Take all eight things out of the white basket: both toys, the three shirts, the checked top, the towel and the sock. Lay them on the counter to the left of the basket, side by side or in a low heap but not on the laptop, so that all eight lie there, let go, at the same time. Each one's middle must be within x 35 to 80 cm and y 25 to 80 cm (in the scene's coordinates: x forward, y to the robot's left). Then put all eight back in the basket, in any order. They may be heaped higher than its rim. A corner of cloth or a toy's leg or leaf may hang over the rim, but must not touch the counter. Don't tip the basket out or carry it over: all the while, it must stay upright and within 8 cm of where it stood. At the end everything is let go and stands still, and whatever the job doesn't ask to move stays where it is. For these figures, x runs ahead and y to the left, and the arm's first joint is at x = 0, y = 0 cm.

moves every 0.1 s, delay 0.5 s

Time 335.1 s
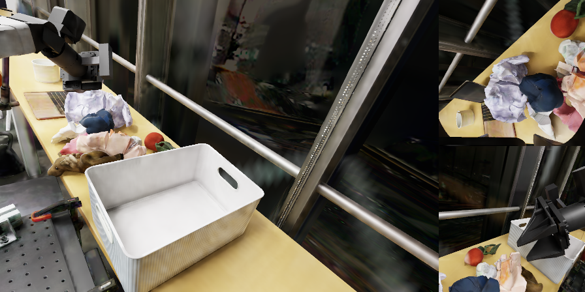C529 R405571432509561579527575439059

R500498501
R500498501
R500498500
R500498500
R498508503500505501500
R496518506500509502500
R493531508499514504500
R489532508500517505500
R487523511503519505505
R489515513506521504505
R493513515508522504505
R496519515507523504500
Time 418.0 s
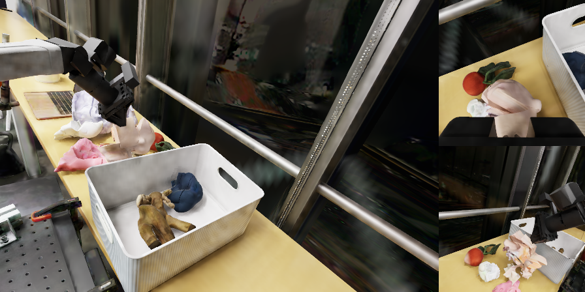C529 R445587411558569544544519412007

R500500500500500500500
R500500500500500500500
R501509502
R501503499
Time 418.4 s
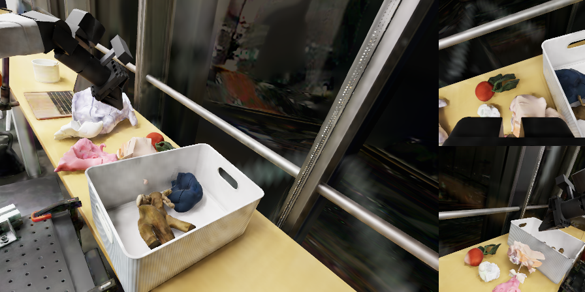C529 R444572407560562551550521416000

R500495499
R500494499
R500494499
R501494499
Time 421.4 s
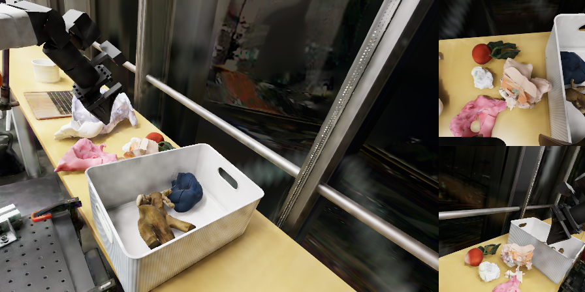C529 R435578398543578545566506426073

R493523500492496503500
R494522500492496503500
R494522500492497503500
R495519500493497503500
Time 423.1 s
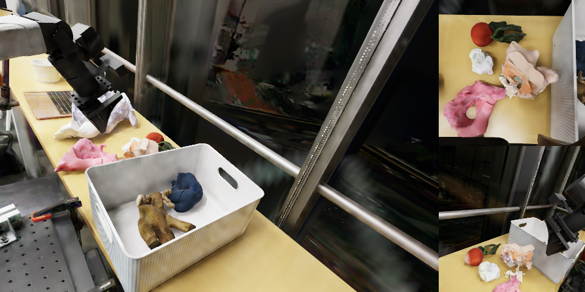C529 R432586397537584539572501430072

R518505515499480484500
R519502515499480483500
R519501516499479482500
R519499516499480482500
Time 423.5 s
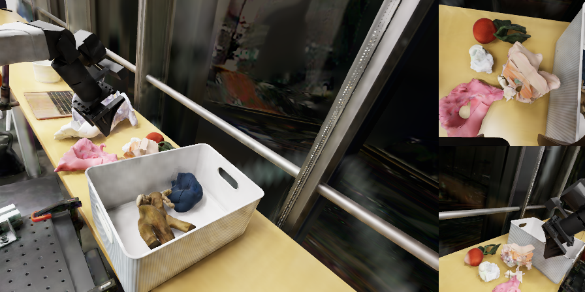C529 R434590398537584540579494439072

R520498516500480482500
R519497515500481482500
R515496512501486486500
R514492511501488488500
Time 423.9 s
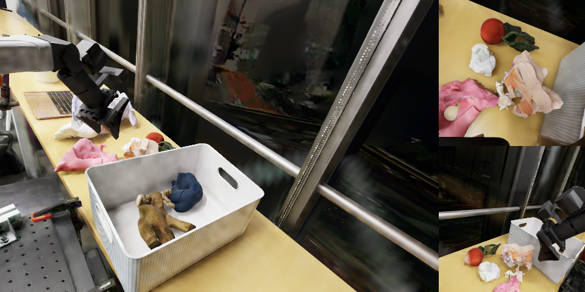C529 R439595402539581544589480459072

R513490510502490489500
R512493509502490489500
R510497506501492491500
R510497505500492492500
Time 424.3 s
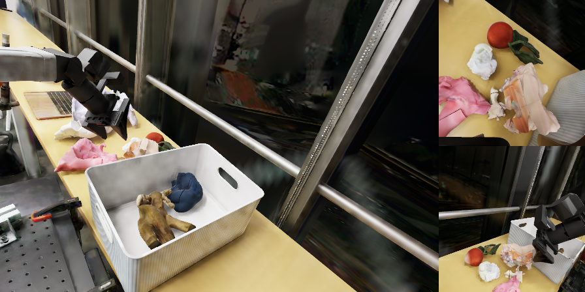C529 R442599405541577549591467475072

R510493506501492492500
R510493507502492492500
R508496504502495494500
R506495502501497496500
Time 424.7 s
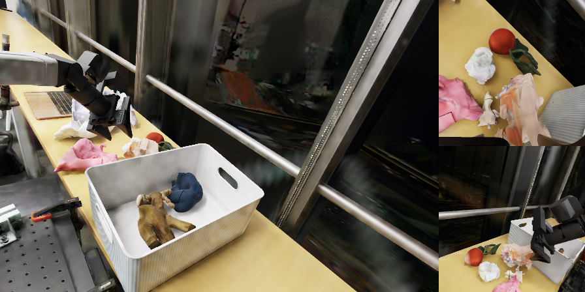C529 R445599408542574553590459486072

R505492501502499497500
R504491501503500498500
R504492501503500498500
R504492500503501499500
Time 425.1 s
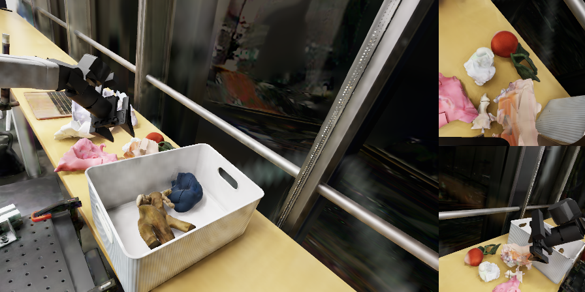C529 R446600410542572555588453494072

R503493499
R502494498
R502494498
R502495498
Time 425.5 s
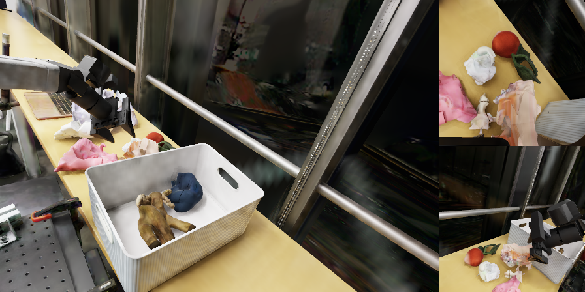C529 R447600410542571556587451496072

R502498498
hold
hold
R500502500
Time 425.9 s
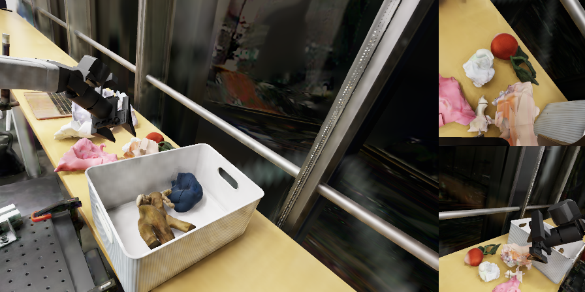C529 R447599411543570557587451495072

hold
hold
R504508510
R509514521
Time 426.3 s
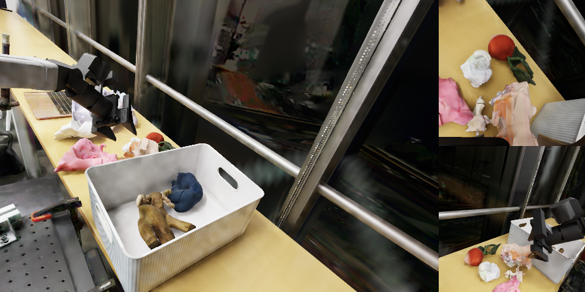C529 R448598410543569558587450494072

R514521530
R516532534
R514541524494500502500
R512543516493499502500
R508537508493499502500
R507530506495499502500
R507526507496499501500
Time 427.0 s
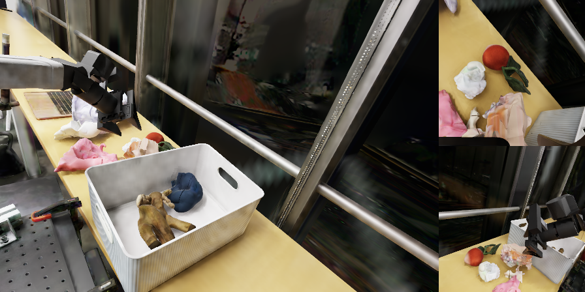C529 R451597419545565561586449491072

R507527508496499501500
R507529507496498501500
R506531505495498501500
R505530503495498501500
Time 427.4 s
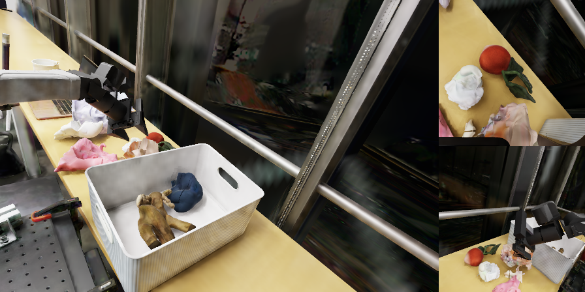C529 R454604423545567559586450492072

R506528504495499501500
R506526505496498501500
R505525505497498501500
R504525502496498501500
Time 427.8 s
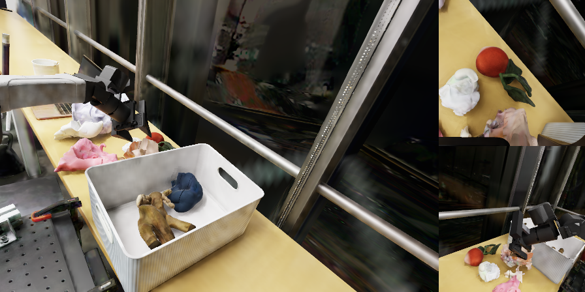C529 R456606425545567560586450491072

R502524502496499501500
R501524503496499501500
R500523503496498501500
R500521503496498501500
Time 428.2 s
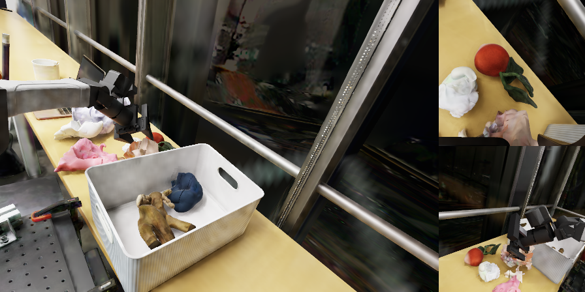C529 R458609426545567559586450492072

R500519503497499501500
R500518501497499501500
R499514499497499501500
R499506499
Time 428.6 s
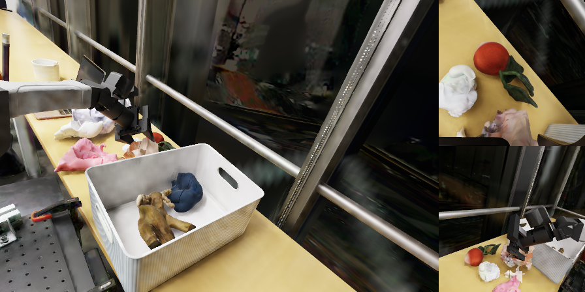C529 R459610426545568559586450492072

hold
hold
hold
hold
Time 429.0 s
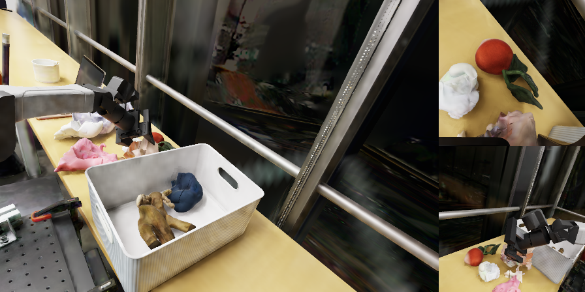C529 R459615426544569558587450494072

hold
hold
hold
hold
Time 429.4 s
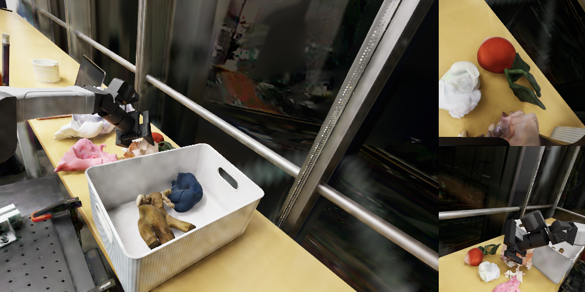C529 R459615427543569558587450495072

hold
hold
hold
hold
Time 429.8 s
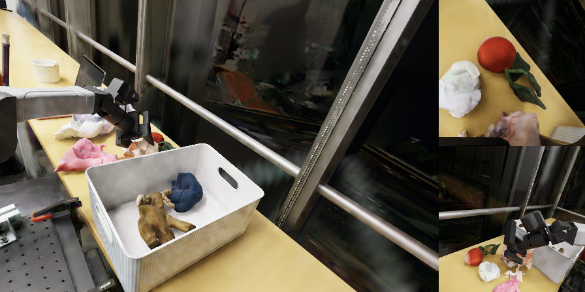C529 R459615426543569558587450495072

R501502498
R503504497
R504506496
R506502497
R507495500503500498500
R506491500503500498500
R505490499502501498493
R504490498502501499493
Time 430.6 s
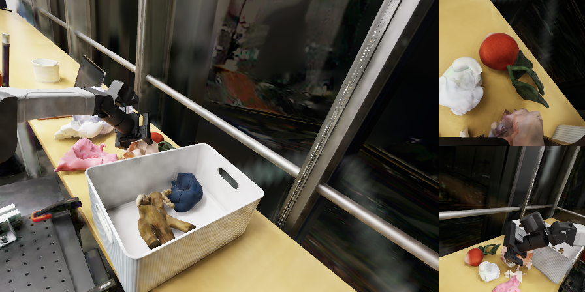C529 R459618425542571556587451496072

R504490498502501499487
R504490497501501499487
R503489498501501499487
R503492497501501500487
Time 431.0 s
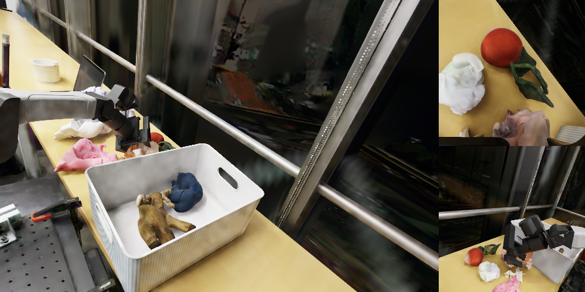C529 R459620425542571556587451496070

R502492498501501499487
R502492498501501499487
R502493499501501499487
R502495500501501499487
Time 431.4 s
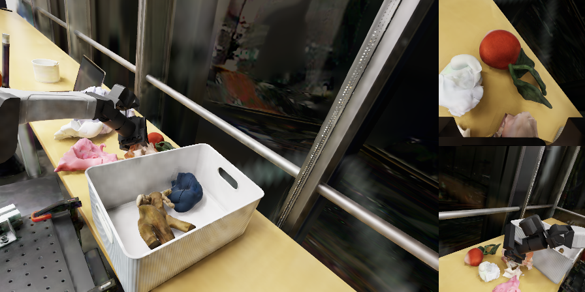C529 R460620426543570557587451496047

R501496500501500499487
R501497501500500500493
R501498501500500500493
R501498502501500499493
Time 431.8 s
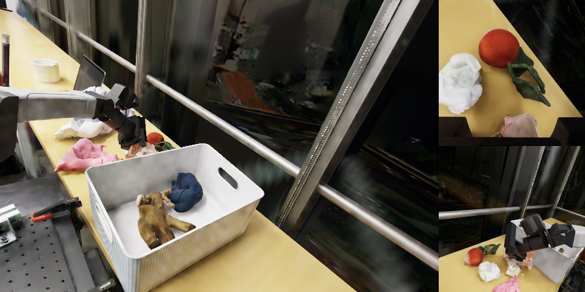C529 R460619425543570557587451495031

R501498502
R501499502
R501499502
R501499502
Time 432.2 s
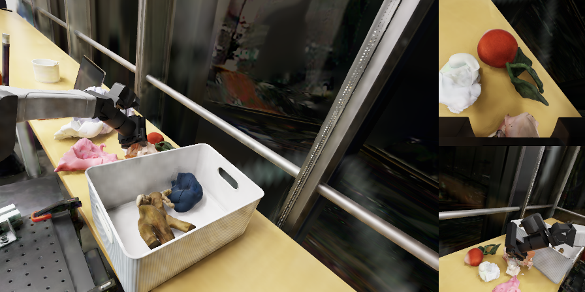C529 R460618425543570557587451495031

R501499502
hold
hold
hold
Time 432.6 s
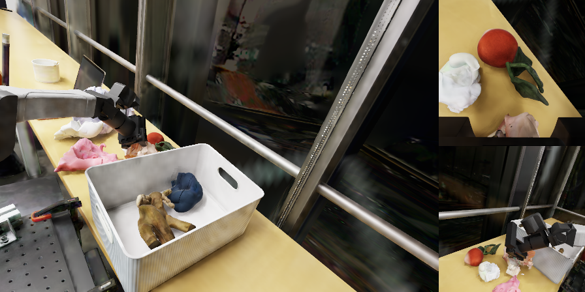C529 R460618425543570557587451495031

hold
hold
hold
hold
hold
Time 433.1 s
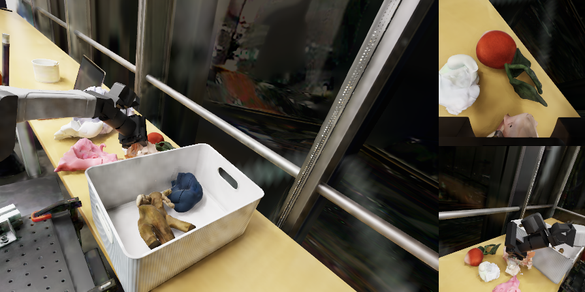C529 R460618425543569558587450495031

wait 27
R497496500
R495490501
R492483501501499499490
R491476502
R489468504504499498490
R487462506505499497490
R486455506507499497490
